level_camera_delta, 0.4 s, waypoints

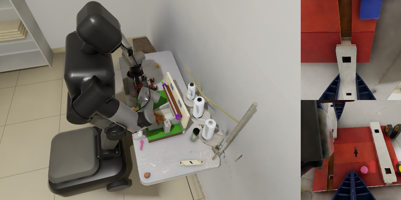R -50 1061 875, -16 69 71, 97 -1 23, 0. L -125 1064 1007, -6 96 26, -96 1 -28, 21. Camera 1085, 0 80 59, 100 0 0

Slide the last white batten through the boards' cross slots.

R500508493497500500500 L503500489500500500479
